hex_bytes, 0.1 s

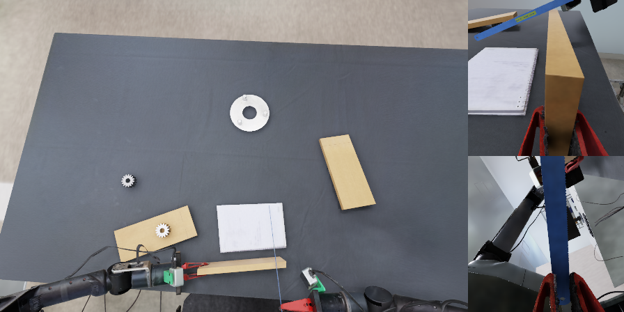R 117 726 -215, -100 3 -4, 4 89 -46, 13. L -97 822 -137, 98 17 8, 8 0 -100, 16. Camera 872, -1 97 24, 100 1 0

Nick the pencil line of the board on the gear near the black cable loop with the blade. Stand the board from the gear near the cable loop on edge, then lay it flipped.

84C7FA803800800800E39800800800800800800FFF
